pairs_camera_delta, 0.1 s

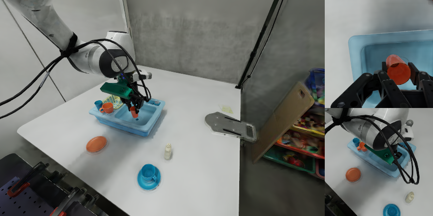R -147 11 630, 0 78 62, -90 -27 35, 42. Camera 564, 0 -78 -63

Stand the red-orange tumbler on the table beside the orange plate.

position x=-9 y=+1 z=-7 rotation rx=+0.0 ry=+0.7 rz=+0.5 grip=-41
